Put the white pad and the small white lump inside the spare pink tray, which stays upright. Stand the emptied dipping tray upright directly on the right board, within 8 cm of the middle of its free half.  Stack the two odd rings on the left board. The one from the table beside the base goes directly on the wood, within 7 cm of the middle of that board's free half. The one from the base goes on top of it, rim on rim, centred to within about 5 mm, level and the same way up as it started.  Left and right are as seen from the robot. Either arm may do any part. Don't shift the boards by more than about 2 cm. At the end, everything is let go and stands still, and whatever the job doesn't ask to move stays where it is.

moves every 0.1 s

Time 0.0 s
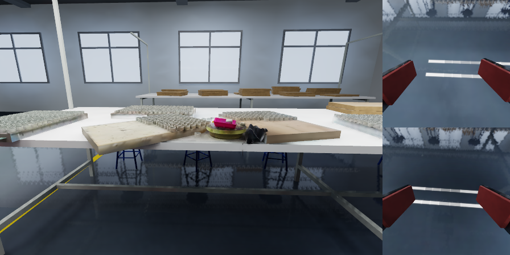C514 R604703387499569572600499502092e610663258 L393712374497568573600501503091e392666241 E500513

R498487500492500500500 L504486497497500500500
R499473502484501500500 L504474495494500500500
R499459504482501500500 L507462492493500500500
R496451503481501500500 L510451490493500500500
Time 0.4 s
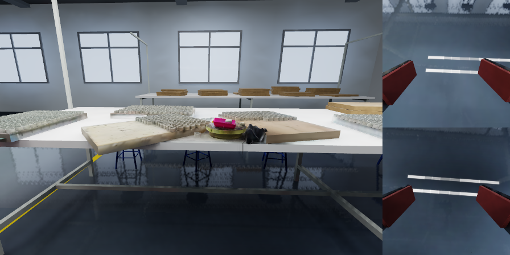C514 R603695386500583556600498502092e609660271 L396702371497573568600501503092e392666244 E500513

R496447503482501501500 L511448490493501500500
R495446505482500501500 L511448491493501500500
R495445506482500500500 L511447491493500500500
R495447504482501500500 L511448491493500500500
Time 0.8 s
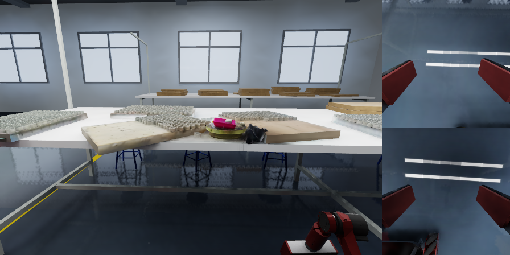C514 R601671387501596527600499501092e607642301 L402677365498582558600501502092e395664260 E500513

R495447504482501501500 L512447492494500500500
R495447503482500501500 L512447491493500500500
R495451503486500500500 L511451493493501499500
R495455503490500500500 L510456494493501500500
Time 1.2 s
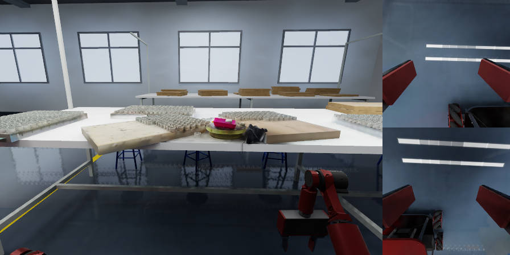C514 R598650387501600503600499500092e604621321 L407657360499587548600500501092e402657281 E500513

R496460504495500501500 L508461495494500500500
R497466503 L507466496494500499500
R499464503 L511464499495500500494
R500461502 L514461501496500500494
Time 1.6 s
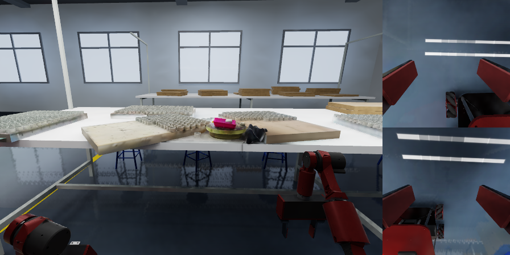C514 R598635388501600500600499500092e601609327 L412641358500591540600500501088e409646297 E500513

R501461502501500501494e447472505 L515460502496500500491
R499462498502501501494 L515460503497500500492
R497475500499500500500 L508477501
R498474503 L508476501498500500492
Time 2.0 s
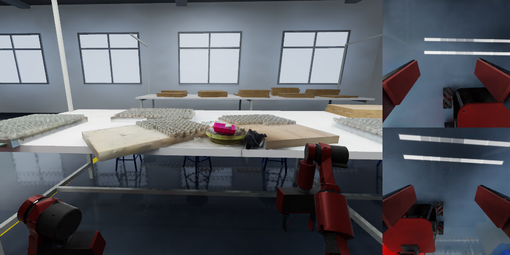C513 R600628391501600500600499501087e592603331 L422633362500593537600500500078e419637308 E500513

R501465501503500501500 L512466501496500500492
R501475502499500501500 L508476502
R501475501500500500493 L509476501498500500493
R501479502499500500493 L507482500498500500493
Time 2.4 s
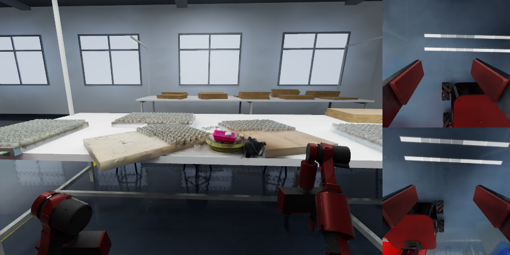C513 R600628387501600501600499500082e592603327 L426633358500594533600500500069e421636305 E500513

R500475503 L508476501498500500500
R500466500503500501495 L513466501496500500492
R501475502500500501495 L508476502498500500492
R501475502500499501500 L508475501498500499500
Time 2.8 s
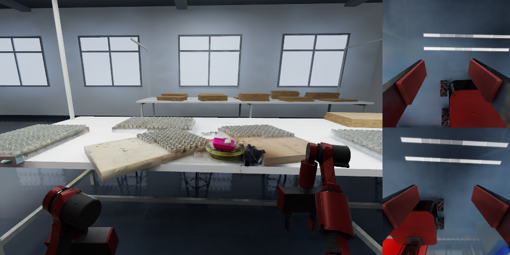C514 R599628391501600501600499500077e591604331 L429633362500595530600500500061e424634310 E500513

R501479502499499501500 L506482500
R501475502 L509476502498500500493
R501466499503500500500 L514466501496500500493
R501475502500500500500 L508476501
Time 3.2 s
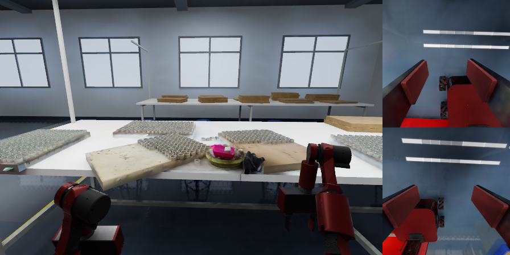C514 R598628389501600501600499499077e589605329 L432633361501596526600500500055e426633309 E500513

R500475502500500501493 L508476501498500500492
R500479502499500501493 L506482501498500500493
R501475502 L508476501498500500500e513472500
R501466500503500500500 L513466500497500500495e519463506
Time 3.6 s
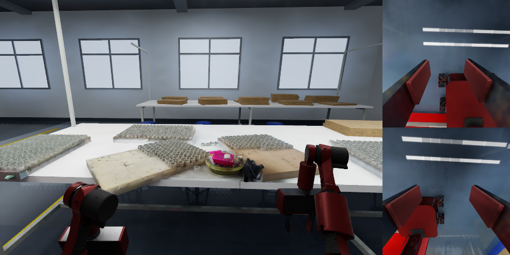C514 R599630390501600500600499500071e591605330 L437635360500597523600500501047e431633308 E500513

R500475502500500500500 L509476501498500500495
R500475501500499501500 L508476501498500500500
R501479502499499501500 L506482500
R501475503 L509476501497500500500
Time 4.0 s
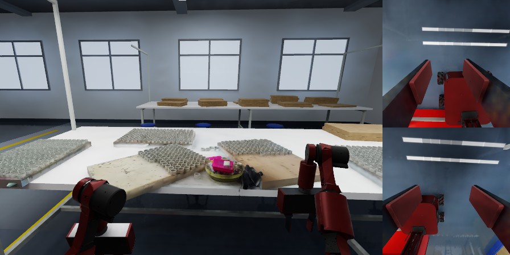C514 R599630388501600500600499500070e590605328 L440635359500598521600500500045e434631307 E500513

R501466500503500501500 L513466501496500500500
R501475502500500501500 L508476501
R501475502500500500500 L502476501498500499500
R501479502499500500500 L499482501
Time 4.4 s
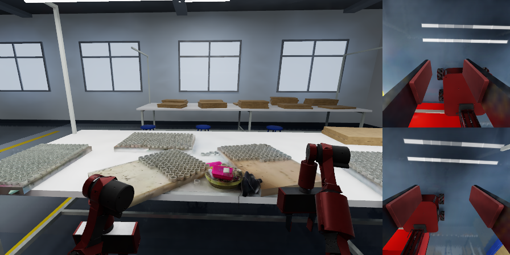C513 R598628389501600500600499500070e590603330 L443632361500599517600500500045e436627310 E500513

R500475502 L499476501498500500500
R500466500503500501500 L500466500496500500500e510463506
R501475502500500501500 L500476502e508471500
R501475501500499501500 L500476501498500500500
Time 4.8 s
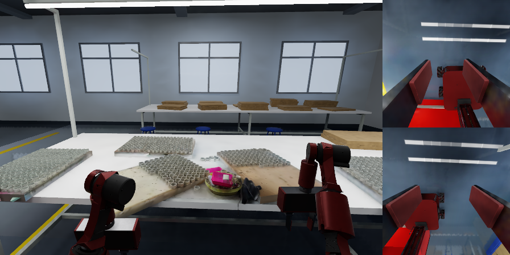C513 R598623390501600501600499500070e589599331 L443628361500599513600500500045e438621311 E500513

R501479502499499500500 L499482500
R500475502 L500477506498501500500
R500465500503500501500 L500466511496501500500
R501475502500500501500 L500476508
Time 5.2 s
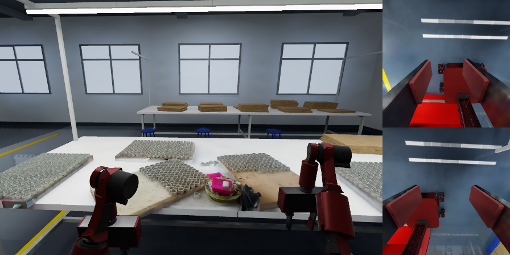C513 R597626391501600501600499501070e589603331 L442630362500600510600500501045e438622312 E500513

R501475502500500501500 L500476510498500499500
R501479502500500501500 L499482508
R500475502 L499475510498500500500
R501466500503500500500 L499466514496500500500e505456511
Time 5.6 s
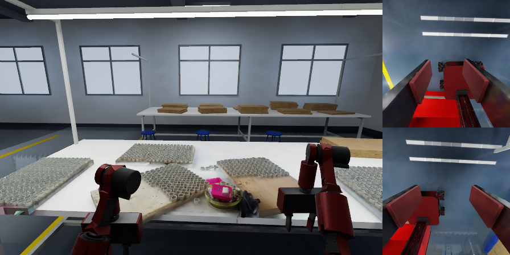C514 R598627389501600500600499500070e589603329 L443632365500600506600500500045e437620313 E500513

R501475502499500500500 L500476510e504466503
R500475502499499501500 L501476510498500500500
R500479502499499501500 L500482508
R501475503 L499476510498500500500
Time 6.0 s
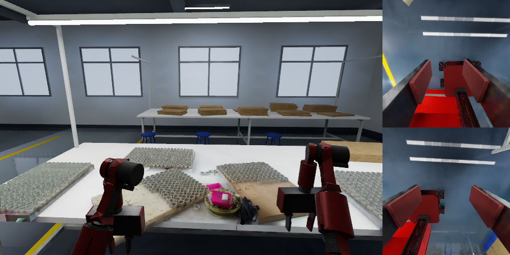C513 R597626389501600500600499500070e589601330 L442630370499600503600501500045e438614317 E500513

R501466500503500500500 L499466514496500499500
R501475502499500500500 L500476510
R501490503 L500491504
R500495502
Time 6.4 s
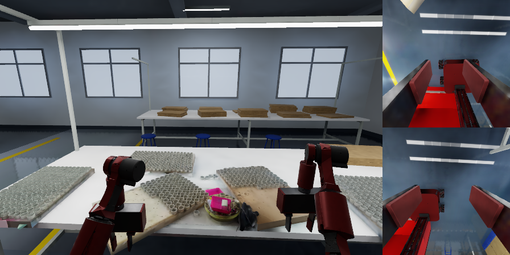C513 R599627389501600500600499499070e590602329 L444631374500600501600500499045e438612319 E500513

R500497501
R501498501
R501498501
R501498501
hold
E485673
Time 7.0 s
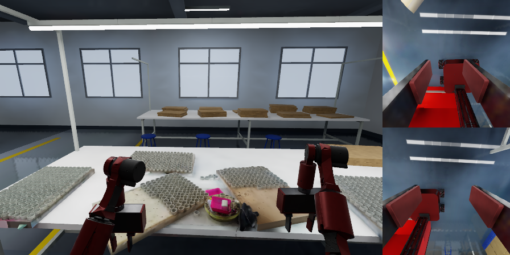C513 R599627389501600499600499499070e590602329 L444631374500600501600500499045e438613319 E500513

E485673
E494628
E499557
E499513
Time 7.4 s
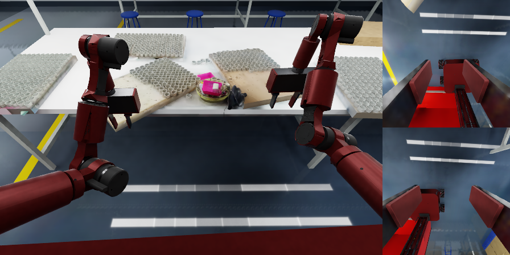C548 R591622391501600499600499505070e586597331 L438627367500600501600500505045e435608312 E497548

hold
hold
B505498501
B509496502
B514494503
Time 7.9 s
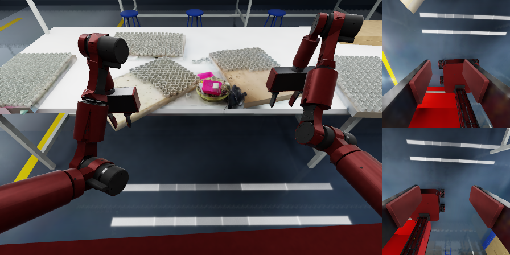C548 R591622392501600499600499505070e586597332 L437627368500600501600500505045e435608312 E497548

B517493503
B518492504
B518492504
B518492504
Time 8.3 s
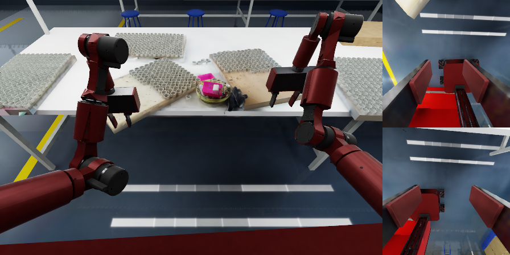C548 R590625390501600499600499505070e585600330 L437630366500600501600500505045e434611311 E497548

B518492504
B518491504
B518491504
B518491504
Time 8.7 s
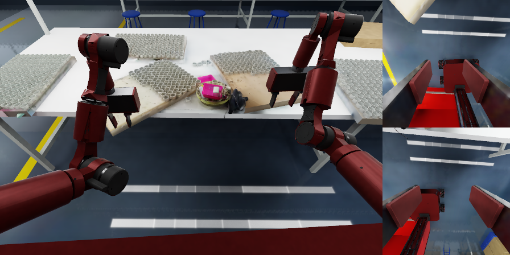C547 R588620392501600499600499505070e583594332 L435624368500600501600500505045e432605313 E497548

B518492504
B518492504
B518492504
B518492504
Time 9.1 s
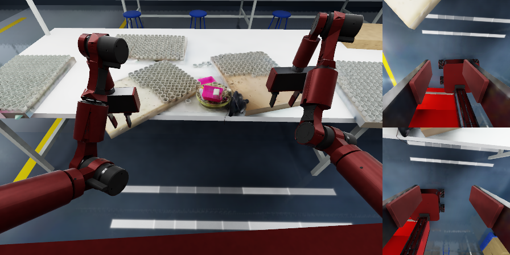C548 R590622391501600499600499505070e584596331 L436626367500600501600500505045e433607312 E497548

B518491504
B518491504
B517491504
B518492504
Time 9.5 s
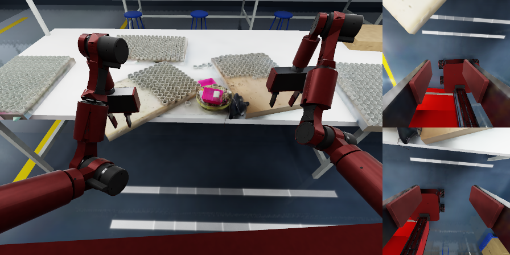C547 R591619388501600499600499506070e586594328 L438624363500600501600500506045e435605307 E497548

B518492504
B518492504
B518492504
B518491504
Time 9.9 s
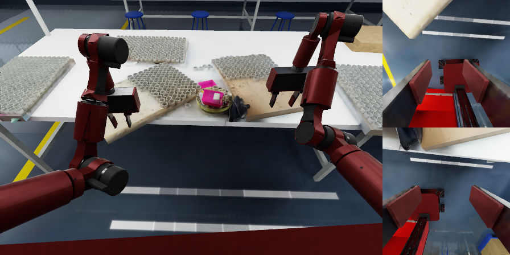C549 R587625392501600499600499506070e582600332 L433629367500600501600500505045e431611312 E497548

B518492504
B518491504
B518492504
B517492504
